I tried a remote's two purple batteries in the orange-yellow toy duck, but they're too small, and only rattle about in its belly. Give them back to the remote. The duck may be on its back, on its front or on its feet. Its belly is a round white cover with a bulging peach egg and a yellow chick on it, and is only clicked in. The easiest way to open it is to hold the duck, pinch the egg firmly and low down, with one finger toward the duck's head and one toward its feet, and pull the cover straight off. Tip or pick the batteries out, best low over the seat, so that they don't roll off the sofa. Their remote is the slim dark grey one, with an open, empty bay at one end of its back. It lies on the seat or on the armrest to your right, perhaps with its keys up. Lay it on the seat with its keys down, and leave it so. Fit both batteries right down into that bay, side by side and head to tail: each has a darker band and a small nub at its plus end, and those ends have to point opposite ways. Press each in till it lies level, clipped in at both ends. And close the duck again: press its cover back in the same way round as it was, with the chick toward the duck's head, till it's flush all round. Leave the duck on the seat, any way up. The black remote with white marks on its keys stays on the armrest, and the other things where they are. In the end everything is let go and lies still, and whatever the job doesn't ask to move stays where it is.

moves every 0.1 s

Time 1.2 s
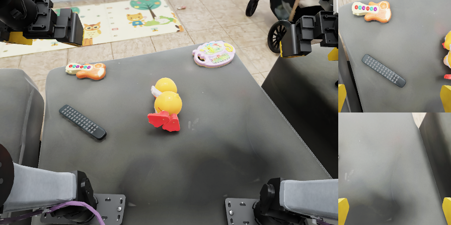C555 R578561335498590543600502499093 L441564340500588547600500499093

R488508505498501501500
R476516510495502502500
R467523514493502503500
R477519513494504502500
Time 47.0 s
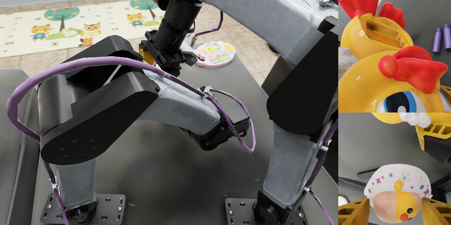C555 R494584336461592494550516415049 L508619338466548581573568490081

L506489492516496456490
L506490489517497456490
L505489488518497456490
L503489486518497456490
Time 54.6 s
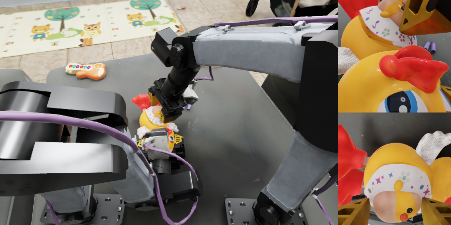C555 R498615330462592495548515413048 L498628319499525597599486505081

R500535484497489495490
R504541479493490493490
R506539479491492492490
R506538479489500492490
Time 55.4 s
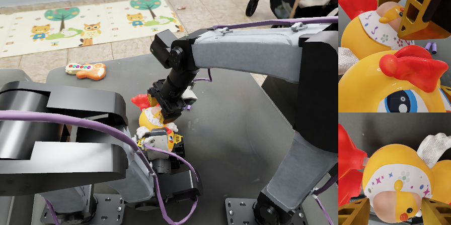C555 R497616330462592495549516414048 L498628319498525597599487505081

R499506500500499500490
R499506499
R499507499
R499507499
R499507499
R499507499
R499507499
R499507499
R499507499
R499507499
R499507499
R499507499
R499507499
R499507499
R500504499
R500500500
R500500500499499499516 L500501500500501500514
R500500500499499499516 L500500500500501501512
R500500500499499499513 L500500500500500500511
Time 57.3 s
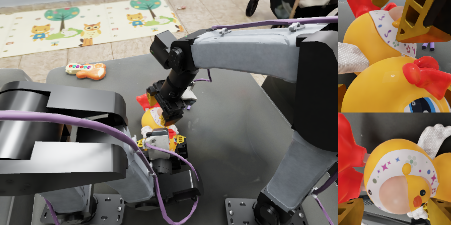C555 R497617330462592495549515414062 L499629319500528596599486504091

R499498500 L496498500
R499497501 L495497501503498501500
R499497501 L495496501503498501500
R504483503 L495490490503498501500
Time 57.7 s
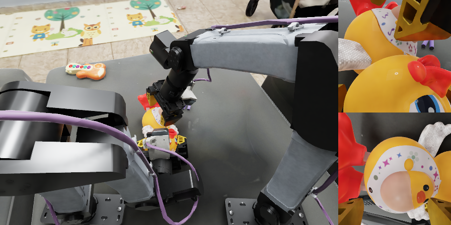C555 R497617331462592495549515414062 L499629319500528596599486504091

R509470503 L495483479503498502500
R517460503501498499500 L497478473503500506500
R525457499501497498500 L494475475503500511500
R539461497503494495500 L484478482503500518500
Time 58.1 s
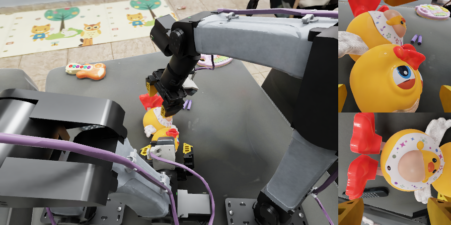C555 R497609333462592496550517415062 L503625311503528596599486501092

R547463494506490493500 L481480486504501524500
R545467493508489492500 L482484491504501524500
R533475492506491494500 L482484493502500523500
R522483493504494496500 L480481495499498522500
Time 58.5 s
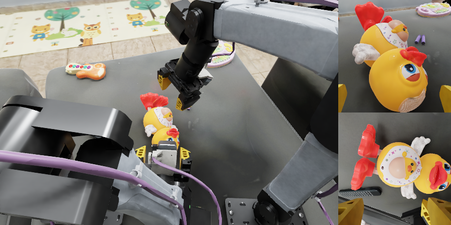C555 R507601334467594497558518421062 L500621307500526596600505498092

R515489494502496497500 L471479501495492517495
R512490496502498498500 L462476507491486511495
R511489497 L457476512489481502493
R510489498 L454478515488478498500
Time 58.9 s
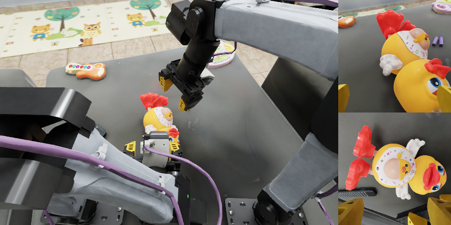C555 R509601333469595496560517422062 L491615309488534593599508509085

R508489498 L454485514488478496494
R505491498 L454490512488479497500
R502495499 L453495511487480498494
L452498511486481499495
